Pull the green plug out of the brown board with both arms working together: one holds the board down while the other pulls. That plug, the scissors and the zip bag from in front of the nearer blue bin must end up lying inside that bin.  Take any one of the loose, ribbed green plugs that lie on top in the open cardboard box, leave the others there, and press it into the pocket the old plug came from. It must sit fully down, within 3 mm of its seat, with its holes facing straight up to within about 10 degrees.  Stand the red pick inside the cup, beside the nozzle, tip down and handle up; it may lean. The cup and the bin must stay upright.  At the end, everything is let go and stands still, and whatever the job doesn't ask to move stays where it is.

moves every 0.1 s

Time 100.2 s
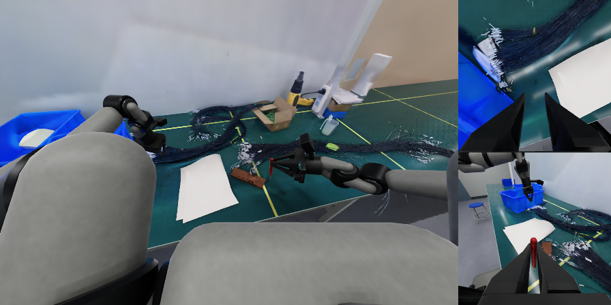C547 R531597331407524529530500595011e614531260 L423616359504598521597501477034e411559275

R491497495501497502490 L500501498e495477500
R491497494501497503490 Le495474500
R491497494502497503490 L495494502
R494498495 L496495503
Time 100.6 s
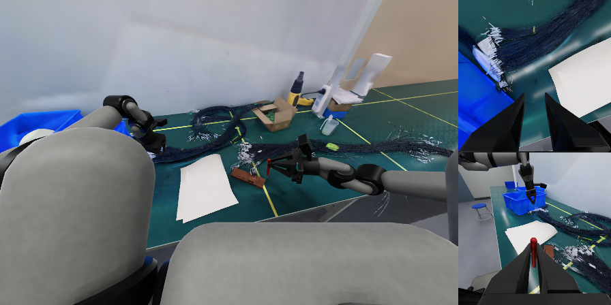C547 R529597330406521527527499596011e614533261 L423615359504598521597501477034e411554276

R497499497 L501503498
R498499498 L501504497e498487500
R499499498 Le499488500
L499497500
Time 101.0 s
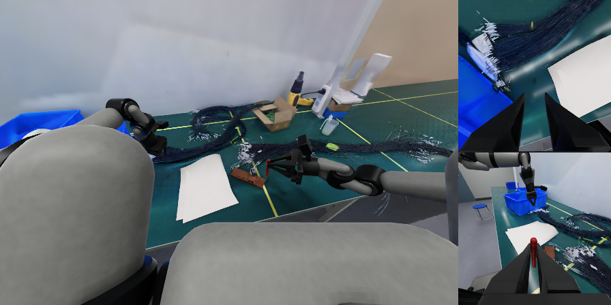C547 R528597329406521527527499596011e614533261 L423617358504598520597501476034e410552276

L499495502
hold
hold
hold
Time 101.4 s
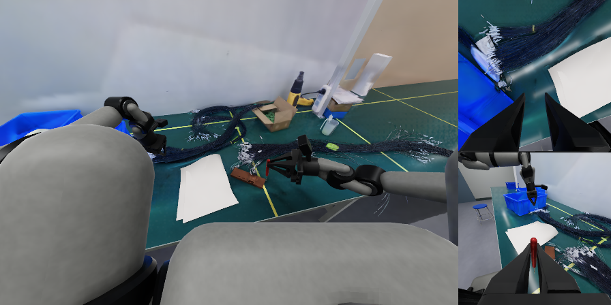C547 R528597329406521526527499596011e614533261 L423616359504598520597501477034e410552276

hold
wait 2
B505497499
B508494498
B512491497
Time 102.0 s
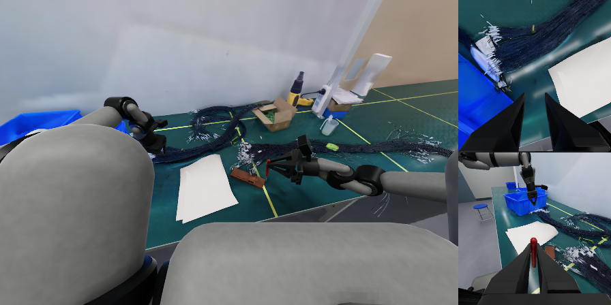C547 R528597329406521526527499596011e615533261 L423617359504598520597501477034e411551276

B514489496
B515488496
B515487496
B515487496
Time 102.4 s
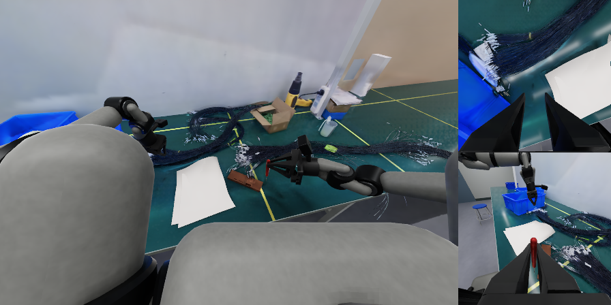C545 R528596331406521526526499597011e615532263 L423616360504598520597501477034e411551277

B515487495
B515488495
B515488496
B515488496
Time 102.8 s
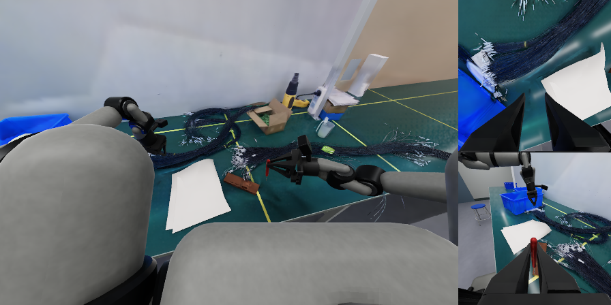C546 R535594332406521527527499596011e621530263 L430614362504598520597501476034e417548279

B515488496
B515487496
B515487495
B515487495
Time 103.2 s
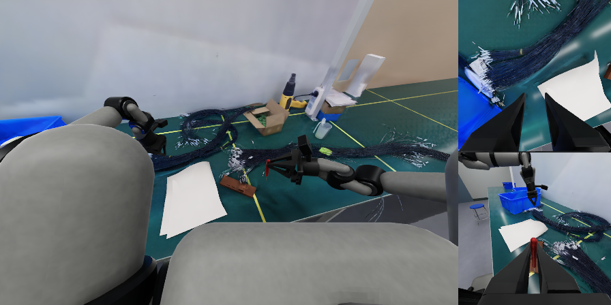C546 R532595329406521526527499596011e618532260 L427615358504598520597501476034e414550275

B515487495
B515488496
B515488496
B515488496
